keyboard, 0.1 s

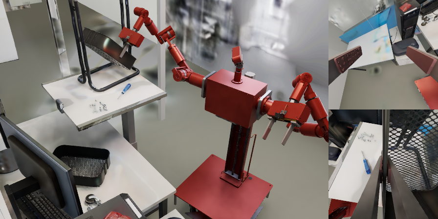R -275 817 1803, -51 72 -47, -72 -6 69, 6. L 460 831 995, -50 62 -60, -47 39 80, 94. Base. Head -61 23. Camera 1391, 0 56 83, 100 0 0

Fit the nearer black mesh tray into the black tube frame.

R> a4 f1 w3 i1 l1 x6
